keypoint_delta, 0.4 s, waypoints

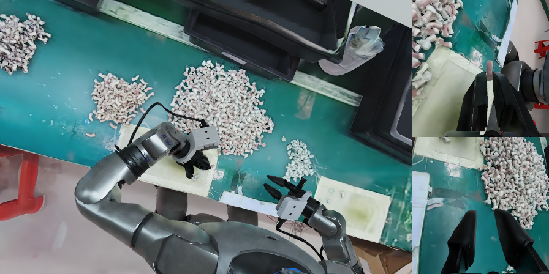R 300 646 -116, -62 64 46, 27 -38 89, 20. L 143 670 -73, 70 56 -44, 8 -67 -73, 7. Camera 735, 20 98 0, 98 -20 0

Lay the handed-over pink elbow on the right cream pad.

R423513530482489484452460479 L500500500500504504500497496
